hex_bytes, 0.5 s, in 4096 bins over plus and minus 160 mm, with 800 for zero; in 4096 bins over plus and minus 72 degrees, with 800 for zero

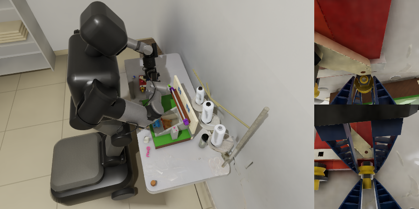R -23 1052 911, -6 78 62, 99 0 11, 17. L -29 1053 941, 14 86 -49, 99 -10 10, 27. Camera 1085, 0 80 59, 100 0 0

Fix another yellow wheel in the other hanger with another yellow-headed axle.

80880C7FC7FD7FD7FED047F87F180D802801801B09
